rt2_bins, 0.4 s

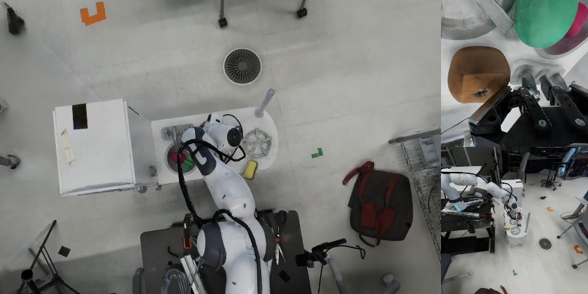R 719 113 56, 23 52 -82, -46 80 37, 28. Camera 496 -5 1439, 10 0 -99, -10 -99 -1

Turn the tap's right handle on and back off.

0 126 136 129 136 157 80 172
